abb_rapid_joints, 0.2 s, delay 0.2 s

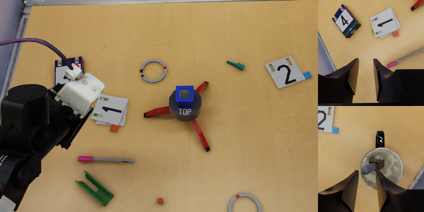R joints -24 113 99 -45 -35 -45, 463 -415 149, 60 38 -70, 53 -85 0, 32. L joints -12 58 52 -34 -2 29, 297 268 191, 76 -12 -64, -46 -80 -39, 28. Camera 2 -2 854, 43 12 -90, 6 -99 -10
T_ROB_R: MoveAbsJ [-23.6,113.0,99.0,-44.9,-35.4,-44.6], vmax, fine, tool0;
T_ROB_R: g_MoveTo 31.6;
T_ROB_L: MoveAbsJ [-12.0,57.8,51.6,-34.1,-2.1,29.1], vmax, fine, tool0;
T_ROB_L: g_MoveTo 27.6;

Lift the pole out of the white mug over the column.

T_ROB_R: MoveAbsJ [-23.2,113.2,95.4,-40.9,-35.0,-44.4], vmax, fine, tool0;
T_ROB_R: g_MoveTo 31.3;
T_ROB_L: g_MoveTo 28.7;
